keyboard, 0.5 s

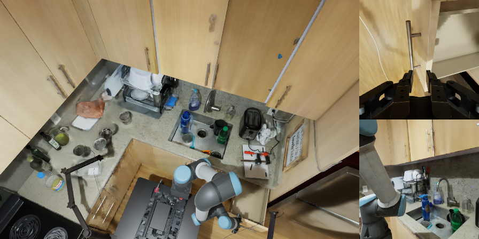R 431 1663 182, 55 83 7, 35 -30 89, 23. Camera 1876, 0 84 54, 100 0 0

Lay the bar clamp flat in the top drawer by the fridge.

> d29 r59 w111 k1 q5 j9 z19
